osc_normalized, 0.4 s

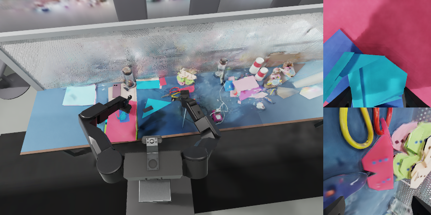R 614 -247 96, 77 -12 -62, 63 8 77, 68. L 522 246 25, 0 0 -100, -49 -87 0, 53. Camera -165 -48 1314, 48 0 -88, -4 -100 -2

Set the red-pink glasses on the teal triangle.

[0.059, -0.005, -0.037, -0.121, 0.028, -0.013, -0.37, -0.003, 0.003, -0.004, -0.001, -0.001, -0.002, -0.02]
